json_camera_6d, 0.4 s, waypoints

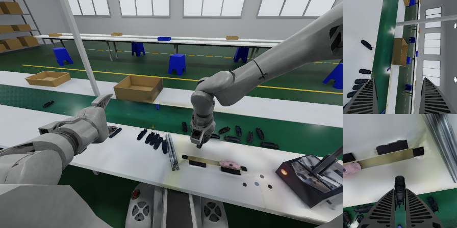R 151 131 700, 14 58 80, -90 -26 35, 25. L -222 -8 519, 0 -29 96, -3 -96 -29, 119. Base. Camera 577, 0 -81 -59
{"right": {"position": [0.151, 0.131, 0.700], "rotation": [-0.409, 0.775, -0.481, -0.901, -0.260, 0.348], "gripper": 0.025}, "left": {"position": [-0.222, -0.008, 0.519], "rotation": [-1.000, 0.027, 0.011, -0.029, -0.958, -0.287], "gripper": 0.119}, "base": [0.000, 0.000, 0.000]}

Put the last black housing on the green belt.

{"right": {"position": [0.170, 0.104, 0.736], "rotation": [-0.423, 0.772, -0.474, -0.894, -0.270, 0.358], "gripper": 0.021}, "left": {"position": [-0.222, -0.008, 0.519], "rotation": [-1.000, 0.027, 0.011, -0.029, -0.958, -0.287], "gripper": 0.119}, "base": [0.000, 0.000, 0.000]}
